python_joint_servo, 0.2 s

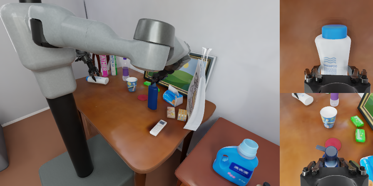R joints 17 22 -63 87 42 -16 -60, 496 -218 199, 9 60 -80, 99 -17 -2, 33. L joints 68 -48 -41 -91 -155 -25 -81, 385 400 42, 19 -29 -94, 82 57 -1, 71. Camera -108 -781 614, 56 65 -51, 76 -65 0
right.servo_j([0.289, 0.385, -1.101, 1.516, 0.729, -0.277, -1.044])
right.gripper.move(0.033)
left.servo_j([1.179, -0.831, -0.709, -1.594, -2.701, -0.429, -1.413])
left.gripper.move(0.071)

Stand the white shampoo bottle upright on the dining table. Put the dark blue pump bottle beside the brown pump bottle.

right.servo_j([0.337, 0.365, -1.076, 1.544, 0.736, -0.313, -1.077])
right.gripper.move(0.000)
left.servo_j([1.184, -0.799, -0.743, -1.659, -2.715, -0.470, -1.456])
left.gripper.move(0.031)
